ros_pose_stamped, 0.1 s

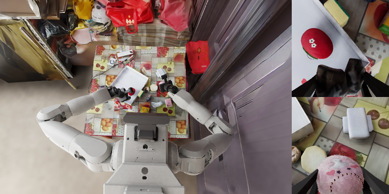R 585 -140 92, 59 27 -76, 42 -91 0, 62. L 464 165 88, 14 -40 -91, -94 -33 0, 55. Camera 21 -1 1416, 32 1 -95, 2 -100 0
right_pose: {position: {x: 0.5846, y: -0.1405, z: 0.0917}, orientation: {x: -0.917, y: -0.203, z: -0.335, w: 0.073}}
right_gripper: {position: 0.0619}
left_pose: {position: {x: 0.4641, y: 0.1651, z: 0.0883}, orientation: {x: 0.796, y: -0.565, z: 0.176, w: 0.125}}
left_gripper: {position: 0.0547}

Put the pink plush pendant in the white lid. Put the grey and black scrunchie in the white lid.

right_pose: {position: {x: 0.5918, y: -0.1107, z: 0.0932}, orientation: {x: -0.912, y: -0.227, z: -0.331, w: 0.082}}
right_gripper: {position: 0.0505}
left_pose: {position: {x: 0.4911, y: 0.1838, z: 0.0860}, orientation: {x: 0.799, y: -0.562, z: 0.178, w: 0.120}}
left_gripper: {position: 0.0391}
